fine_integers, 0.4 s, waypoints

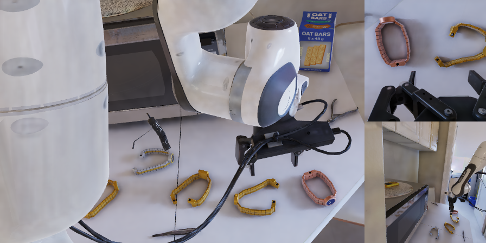R 455 -180 43, -1 0 -100, -32 95 0, 88. Camera -101 -184 691, 71 23 -66, 17 -97 -15
45479,-18009,4291,5167,-30934,7,8761

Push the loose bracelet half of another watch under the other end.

40318,-3925,4765,-1380,-31397,-82,8780
